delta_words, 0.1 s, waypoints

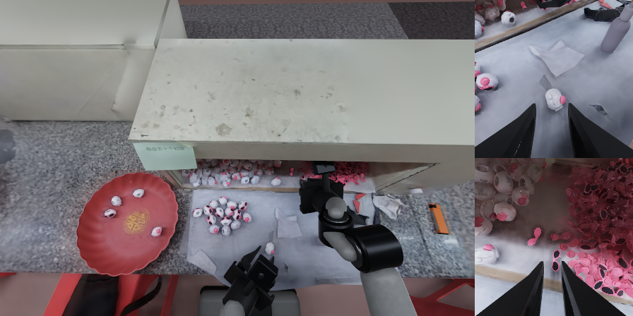R 183 517 169, -12 72 68, 98 0 17, 19. L 58 526 -14, 52 53 67, 79 0 -62, 35. Camera 538, -1 90 43, 100 1 0

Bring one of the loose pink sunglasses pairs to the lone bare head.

R right 2 down 11 away 2 tipaway 0 close 1 L right 0 tipaway 0 close 1
